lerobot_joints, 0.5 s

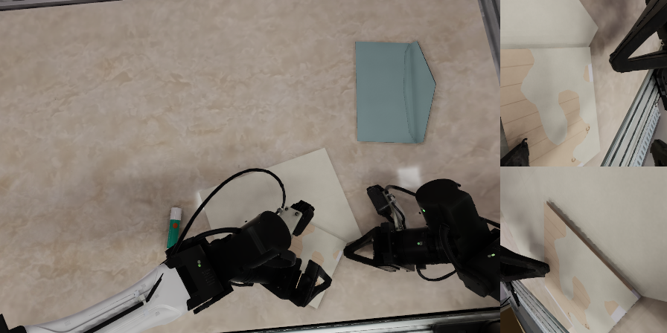R joints 30 78 21 1 -43 54, 170 -171 43, 2 79 -62, -18 -60 -78, 0. L joints -65 117 71 -4 25 -43, 147 -84 50, -14 -70 -70, -47 -57 67, 92. Camera 156 -6 752, 25 0 -97, -9 -100 -2
{"right_j1.pos": 30.2, "right_j2.pos": 78.2, "right_j3.pos": 21.2, "right_j4.pos": 1.5, "right_j5.pos": -42.5, "right_j6.pos": 54.1, "right_grip.pos": 0, "left_j1.pos": -64.6, "left_j2.pos": 117.5, "left_j3.pos": 71.4, "left_j4.pos": -4.2, "left_j5.pos": 24.9, "left_j6.pos": -42.9, "left_grip.pos": 97}

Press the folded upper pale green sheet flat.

{"right_j1.pos": 30.2, "right_j2.pos": 78.3, "right_j3.pos": 21.5, "right_j4.pos": 1.4, "right_j5.pos": -42.4, "right_j6.pos": 54.2, "right_grip.pos": 0, "left_j1.pos": -65.5, "left_j2.pos": 115.7, "left_j3.pos": 72.7, "left_j4.pos": -4.1, "left_j5.pos": 23.8, "left_j6.pos": -43.6, "left_grip.pos": 98}
